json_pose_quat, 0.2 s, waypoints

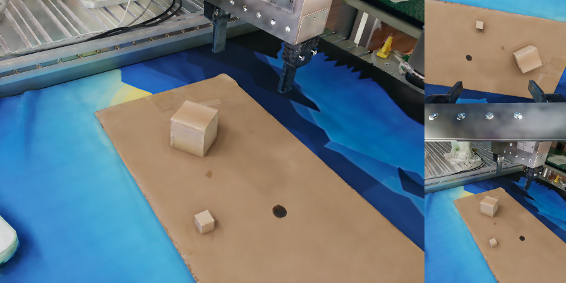R 553 3 210, 0 1 -100, 11 -99 -1, 107. Camera 834 309 446, -45 -59 -67, -83 56 6
{"arm": {"position": [0.553, 0.003, 0.210], "rotation": [0.006, -0.998, -0.056, -0.001], "gripper": 0.107}}

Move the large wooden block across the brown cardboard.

{"arm": {"position": [0.561, -0.046, 0.165], "rotation": [0.002, -0.988, -0.153, -0.003]}}
